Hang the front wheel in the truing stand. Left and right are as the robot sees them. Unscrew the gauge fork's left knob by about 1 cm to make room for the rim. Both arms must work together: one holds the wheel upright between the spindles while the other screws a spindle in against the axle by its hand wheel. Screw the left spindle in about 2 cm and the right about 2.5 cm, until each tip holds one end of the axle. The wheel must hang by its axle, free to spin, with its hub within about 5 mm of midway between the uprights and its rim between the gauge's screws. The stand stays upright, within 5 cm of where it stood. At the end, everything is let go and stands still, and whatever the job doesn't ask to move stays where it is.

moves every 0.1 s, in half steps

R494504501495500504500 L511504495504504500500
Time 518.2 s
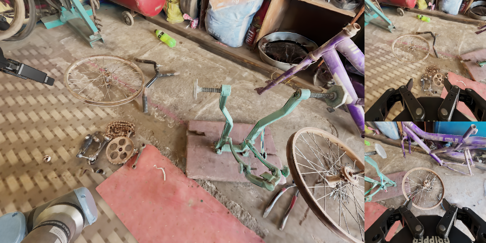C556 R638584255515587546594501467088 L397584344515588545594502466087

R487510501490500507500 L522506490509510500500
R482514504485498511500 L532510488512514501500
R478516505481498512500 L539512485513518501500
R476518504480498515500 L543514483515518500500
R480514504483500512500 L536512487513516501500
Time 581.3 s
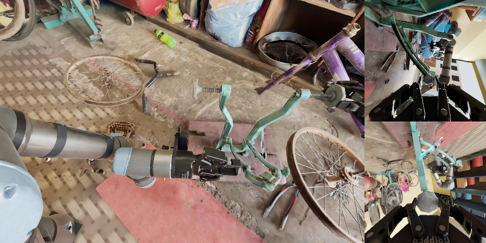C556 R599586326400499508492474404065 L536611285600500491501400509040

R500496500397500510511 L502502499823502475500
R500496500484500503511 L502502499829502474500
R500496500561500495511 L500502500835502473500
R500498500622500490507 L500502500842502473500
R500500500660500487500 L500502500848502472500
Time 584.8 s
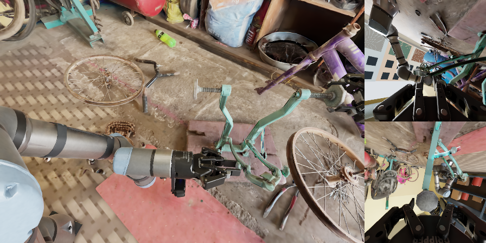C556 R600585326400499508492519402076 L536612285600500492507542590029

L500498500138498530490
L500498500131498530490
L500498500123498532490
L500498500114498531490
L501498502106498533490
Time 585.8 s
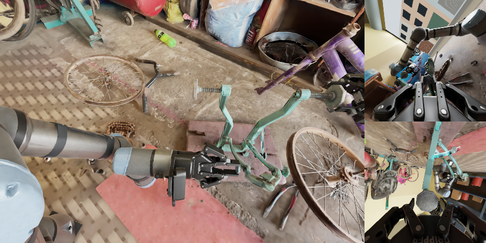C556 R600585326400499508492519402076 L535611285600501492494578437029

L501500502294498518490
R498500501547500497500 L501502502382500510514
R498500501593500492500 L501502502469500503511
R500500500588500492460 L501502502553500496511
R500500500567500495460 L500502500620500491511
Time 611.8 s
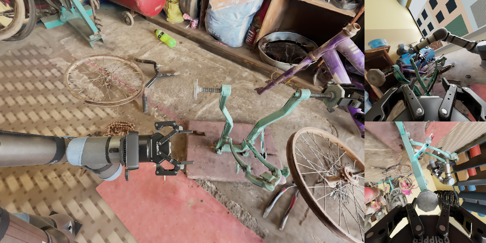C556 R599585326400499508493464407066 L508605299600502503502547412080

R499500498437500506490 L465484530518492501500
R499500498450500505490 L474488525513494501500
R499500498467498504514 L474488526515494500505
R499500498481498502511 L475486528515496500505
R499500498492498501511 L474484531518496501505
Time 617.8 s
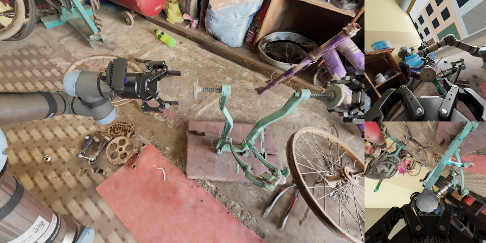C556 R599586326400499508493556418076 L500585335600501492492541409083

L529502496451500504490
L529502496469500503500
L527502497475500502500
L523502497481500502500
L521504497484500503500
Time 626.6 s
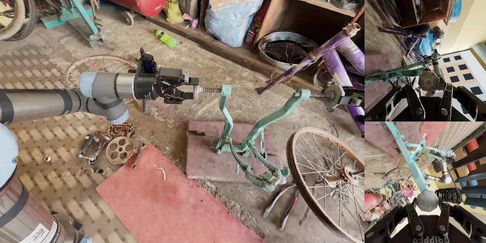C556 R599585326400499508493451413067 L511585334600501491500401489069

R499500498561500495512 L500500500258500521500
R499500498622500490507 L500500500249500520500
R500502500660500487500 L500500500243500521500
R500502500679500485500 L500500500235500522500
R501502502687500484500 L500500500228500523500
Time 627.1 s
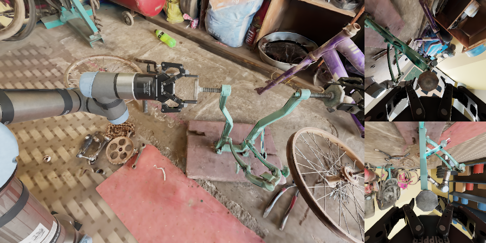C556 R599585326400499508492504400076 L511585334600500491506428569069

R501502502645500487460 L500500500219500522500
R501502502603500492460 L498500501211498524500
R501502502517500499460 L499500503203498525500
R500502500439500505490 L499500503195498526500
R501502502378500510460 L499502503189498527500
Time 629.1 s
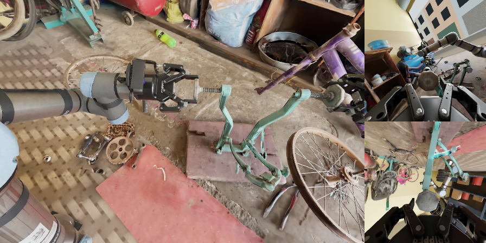C556 R599585326400500508492518402076 L511585334600501492492537407069

L501500502460500502470
L500500500546500495470
L501502502614502492470
L501502502658502488490
L501502502679502485483
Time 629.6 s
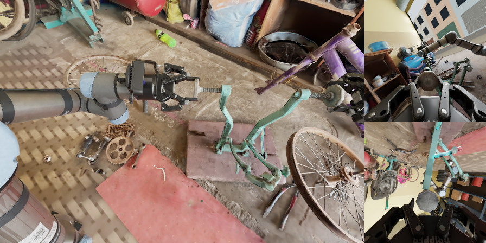C556 R599585326400500508492519402076 L511585334600501492493555417056

L501502502692502484483
L501502502700502483483
L501500502709502483490
L501500502715502482490
L501500502721502482490
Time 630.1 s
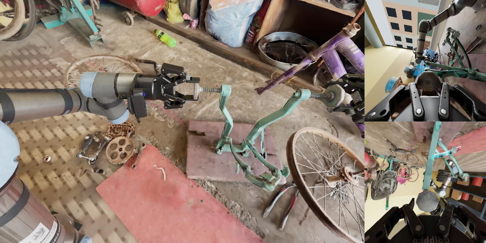C556 R599586326400500508492518402076 L511585334600501492499599490056

L501500502729502480490
L501500502736502480490
L501500502744502479490
L501500502752502477490
L501500502759502478490
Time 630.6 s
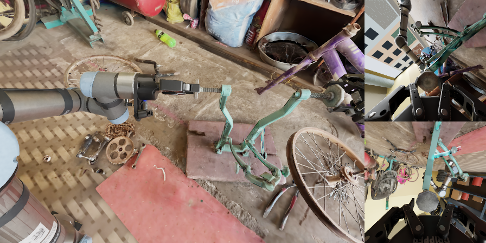C556 R599586326400500508492518402076 L511585334600500492505571570056

L501500502767502477490
L501500502773502476490
L501500502780502476490
L501500502788502475490
L501500502795502476490
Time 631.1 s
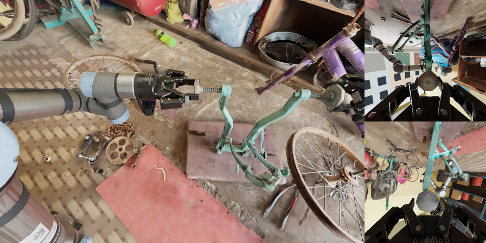C556 R599586326400500508492519402076 L511586334600500492508490599056

L501500502803502474490
L501500502809502474490
L501500502818502472490
L501500502824502472490
L501500502833502472490
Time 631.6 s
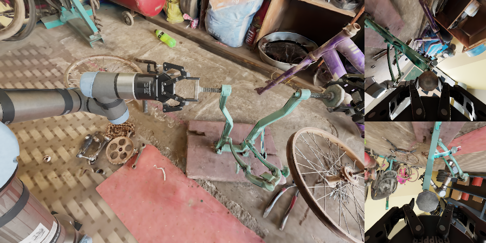C556 R599586326400500508492519402076 L511586334600500491505417555056

L501500502839502472490
L501500502847502470490
L501500502854502470490
L501500502862502470490
L501500502869502470490
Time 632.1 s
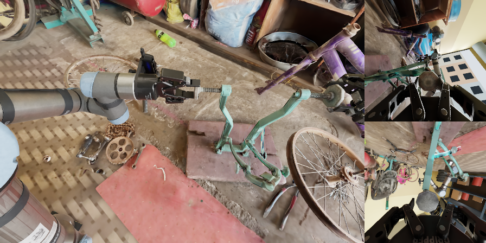C556 R599586326400500508492519402076 L511586334600501491498404471056

L501500502877502468490
L501500502885502467490
L501502502844502472490
L501502502803502474490
L501502502764502479490
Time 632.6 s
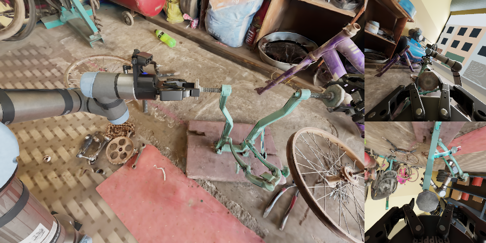C556 R599586326400500508492519402076 L511585334600501491493462408056

L501502502723502481490
L501502502683500485490
R500500500549500496500 L501502502594500491514
R500500500594500491500 L501502502506500499513
R500500500589500494460 L501502502422500506513
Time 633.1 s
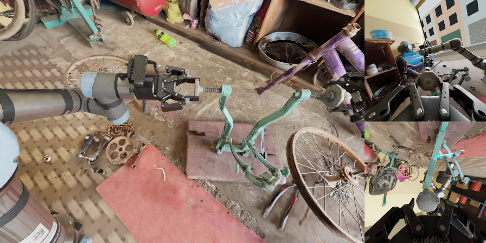C556 R599586326400500508492534406076 L511585334600501492492522403058

R500500500567500495460 L501502502363500512513
R500500500492500501460 L501502502330500515509
R500502500423500508490 L501500502315500516500
R500502500370500511460 L500500500307500517500
R500502500335500513460 L500500500300500517500
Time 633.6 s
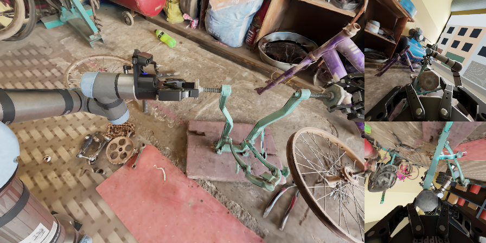C556 R599585326400499508492525404062 L512586334600501492494445416069

R499502503319500516460 L500500500294500518500
R498502501310500515490 L500500500287498517500
R498502501352500512514 L500500500281498517500
R500502500395500509514 L500500500272498519500
R499502498481500502514 L500500500266498519500
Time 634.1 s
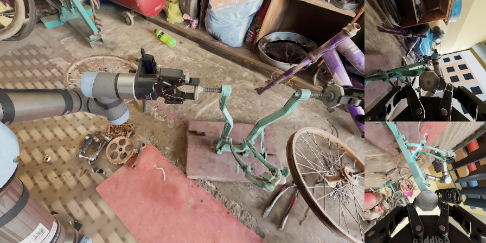C556 R599585326400499509493451413064 L512586334600501491500401489069

R499502498559500496514 L500500500258498521500
R499502498622500490510 L500500500249500520500
R499500498658500488500 L500500500243500521500
R500502500677500486500 L500498500235500522500
R500502500687500484500 L500498500228500523500
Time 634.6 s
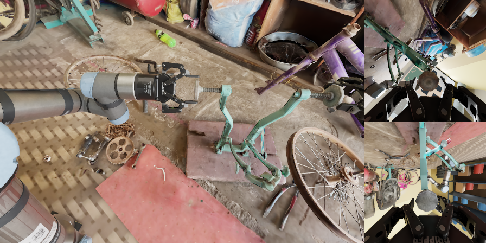C556 R599585326400499508492495400076 L511586334600500492506422563069

R501502502645500487460 L500500500219500522500
R501502502603500490460 L500500500211500524500
R501502502517500499460 L501500502203498525500
R500502500439500505490 L501500502195498526500
R500500500378500510460 L501500502189498527500
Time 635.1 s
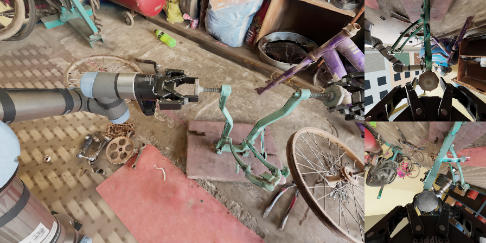C556 R599586326400500508493538408065 L511585333600500492508508599069

R498500501340500513460 L501500502180498526500
R498500501321500515460 L501500502173498527500
R498500501313500516490 L501500502167498528500
R498500501355500513514 L500500500161498528500
R497500499397500510512 L500500500153498530500
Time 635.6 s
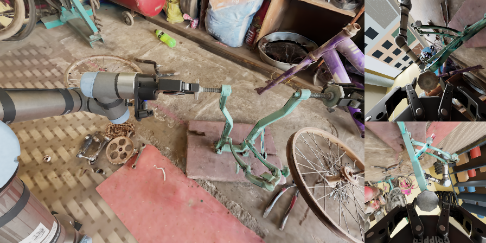C556 R599585326400499508493459409065 L512585334600500492504583556069

R499500498484500503512 L500500500146498530500
R499500498561500495512 L500500500139498529500
R500500500622500490507 L500500500131498530500
R500502500659500485500 L500500500125498531500
R500502500630500489500 L500500500167498528500
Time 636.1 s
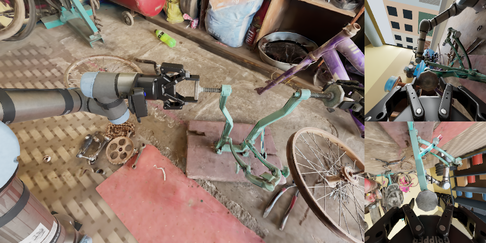C556 R599585326400499508492487401076 L512585334600501492497596471069

R500502500593500492500 L500500500207498523500
R500502500555500496500 L500500500247498521500
R500502500527500497500 L500500500290500518500
R500502500513500499500 L501500502329500514500
L501500502418500507470
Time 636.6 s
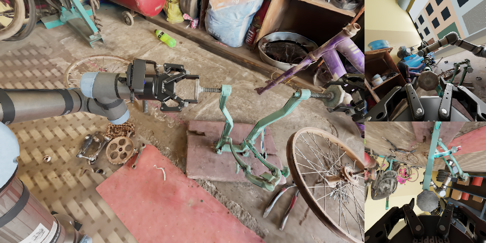C556 R599585326400500508492519402076 L512585334600501492492538408069

L500500500506500499470
L500502500589502494470
L500500500643502488490
L501500502673502486482
L501500502687502484481
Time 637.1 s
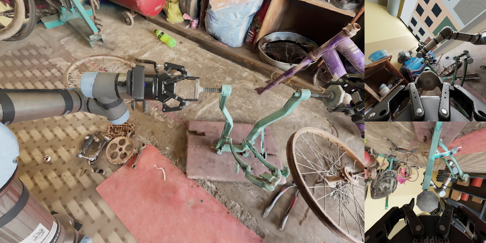C556 R599586326400499508492520402076 L512585334600501492494570429058

L501500502696502484481
L501500502702502484490
L501500502709502483490
L501500502717502482490
L501500502723502481490
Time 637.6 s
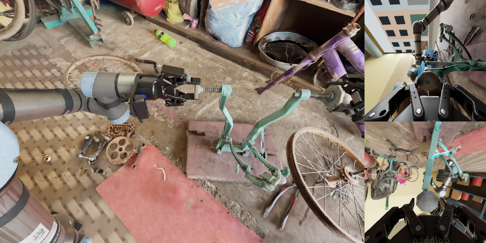C556 R599586326400499508492519402076 L512585334600501492500600509058

L501500502731502480490
L501500502738502479490
L501500502746502480490
L501500502753502479490
L501500502759502478490
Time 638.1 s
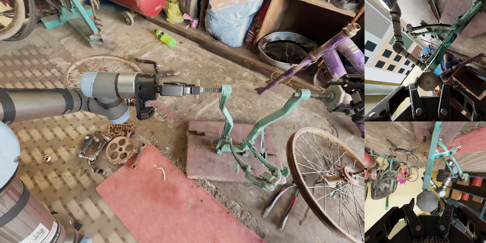C556 R599586326400499508492519402076 L512585334600500492507555583057

L501500502767502477490
L501500502773502476490
L501500502782502475490
L501500502789502476490
L501500502797502475490
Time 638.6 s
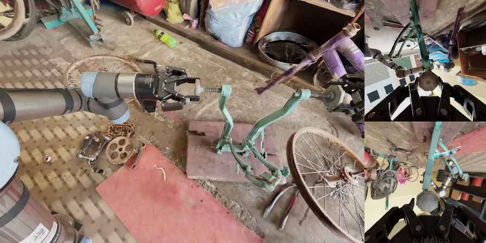C556 R599586326400499508492519402076 L512585334600500492508470595057

L501500502803502474490
L501500502809502474490
L501500502818502474490
L501500502827502473490
L501500502833502472490
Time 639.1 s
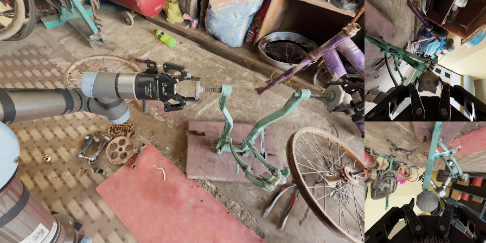C556 R599586326400499508492519402076 L512586334600500491504407538057

L501500502841502471490
L501500502849502470490
L501500502856502471490
L501500502864502470490
L501500502872502468490
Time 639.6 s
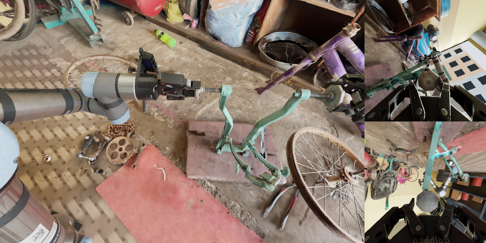C556 R599586326400499508492519402076 L512585334600501491497412453057

L501500502879502468490
L501502502839502472490
L501502502799502474490
L501502502759502478490
L501502502717502482490
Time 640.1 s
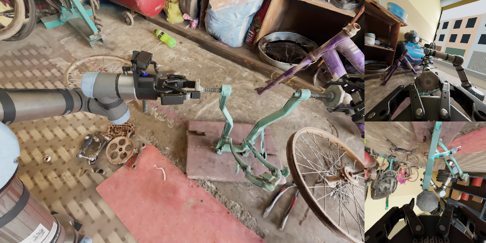C556 R599586326400499508492519402076 L512585334600501492492481402057

R500500500547500497500 L501502502629500490514
R500500500593500492500 L501500502542500497512
R500500500586500493460 L501500502456500504512
R500502500566500495460 L501500502386500508512
R500502500492500501460 L500500500342500512508
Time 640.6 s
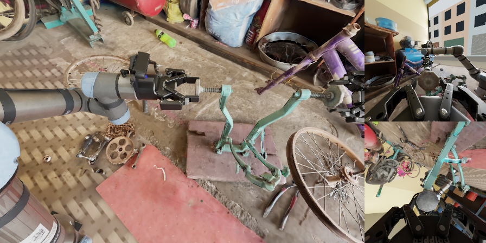C556 R599585326400500508493549413071 L512585334600501492492495400069

R498502501424500507490 L500500500319500516500
R499502503370500511460 L500502500308500516500
R499502503335500513460 L500502500300500517500
R499502503319500516460 L500502500294500518500
R498502501310498515490 L500500500288500519500
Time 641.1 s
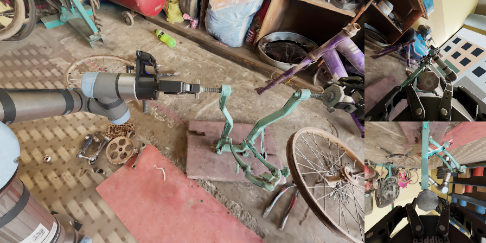C556 R599585326400499508492491401066 L512585334600501491496419441069

R500502500352500512514 L500500500281500519500
R500502500395500509510 L500500500274498518500
R499502498481500502510 L500500500266498519500
R499502498559500496510 L500500500260498520500
R499502498622500490507 L500500500252498521500
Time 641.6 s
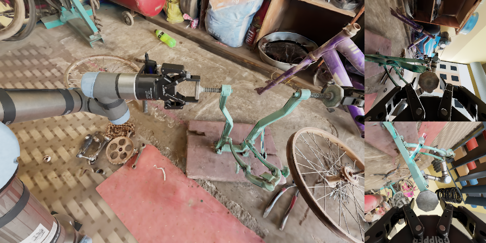C556 R598585326400499508493457410076 L512586334600501491503403525069

R500502500660500487500 L500500500245498522500
R500502500679500485500 L500500500236498521500
R501504502687500484500 L500500500230498522500
R501504502645500487460 L500500500222498523500
R501504502601500491460 L500500500216498524500
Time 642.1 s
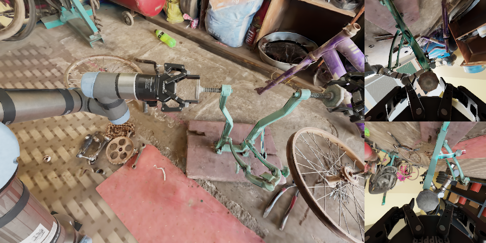C556 R598585326400500508492536407076 L512586334600500492508458591069

R500504500514500498460 L500500500207498523500
R500502500437500506490 L500498500201498524500
R500502500376500511460 L501498502192498525500
R498502501340500513460 L501498502186498526500
R498502501321500515460 L501498502178498527500
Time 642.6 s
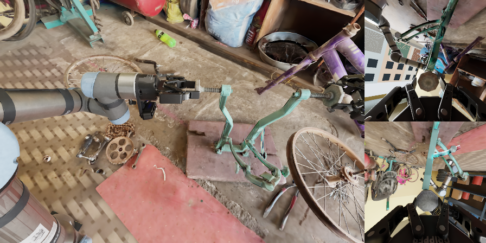C556 R598585326400500508492508401062 L512585333600500492507544589069

R498502501313500516490 L501498502171498526500
R498502501355500513514 L501500502165498527500
R500502500397500510514 L501500502156498528500
R499502498484500503514 L501500502150498529500
R499502498561500495514 L501500502144498529500
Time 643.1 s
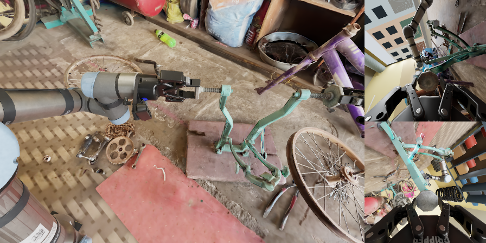C556 R598585326400499508493450414071 L512585333600501492501598522069

R500502500622500490510 L501500502136498530500
R500502500660500487500 L501500502128498532500
R500502500632500488500 L501500502169498527500
R501504502594500491500 L501500502209498524500
R501504502557500495500 L501502502251498519500
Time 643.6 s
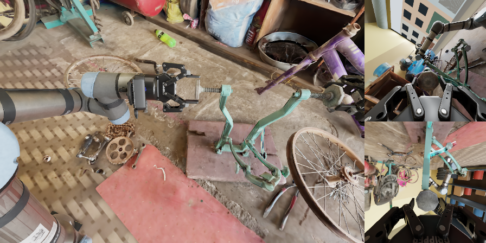C556 R598585326400499508492510401076 L512585334600501492494578438069

R500504500530500498500 L501502502291500517500
R500502500513500499500 L501502502332500515500
L501502502420500507470
L501502502508500499470
L500502500591502493470
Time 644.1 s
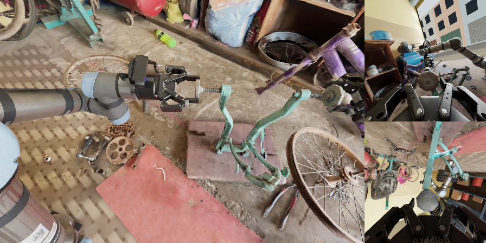C556 R598585326400499508492519402076 L512585334600501492492531405064

L500502500646502489490
L501502502675502485479
L501500502688502485479
L501500502698502483479
L501500502704502483490
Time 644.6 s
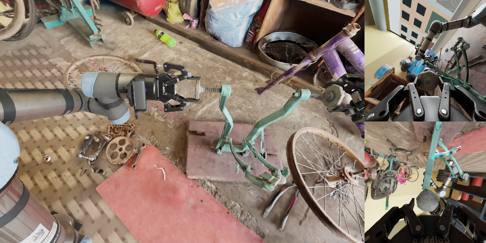C556 R598586326400499508492519402076 L512585334600501492496590457060

L501500502712502481490
L501500502719502481490
L501500502727502479490
L501500502733502479490
L501500502740502480490
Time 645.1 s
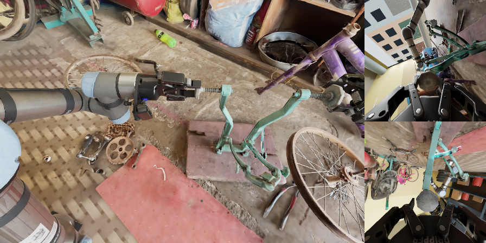C556 R598586326400499508492519402076 L512585334600500492503590544060

L501500502745502480490
L501500502751502480490
L501500502759502478490
L501500502767502477490
L501500502775502476490
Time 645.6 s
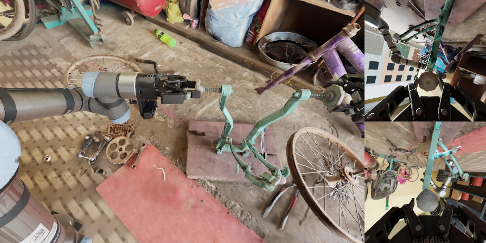C556 R598586326400499508492519402076 L512585333600500492508523597060

L501500502782502477490
L501500502791502476490
L501500502797502475490
L501500502805502474490
L501500502813502472490
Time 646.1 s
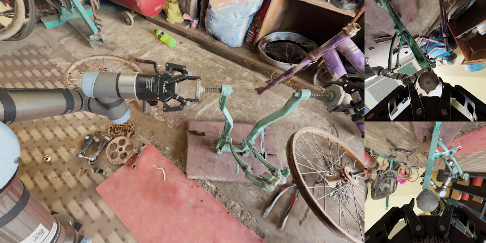C556 R598586326400499508492519402076 L512586334600500491507440579060

L501500502820502474490
L501500502828502472490
L501500502835502472490
L501500502843502470490
L501500502850502471490
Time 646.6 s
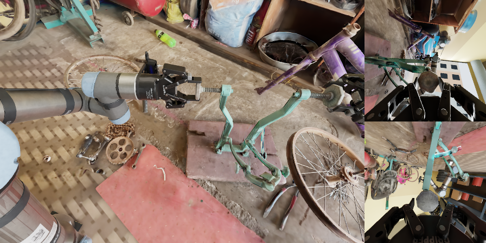C556 R598585326400499508492519402076 L512586334600501491501400504060

L501500502858502470490
L501500502864502470490
L501502502872502468490
L501502502879502468490
L501502502839502472490
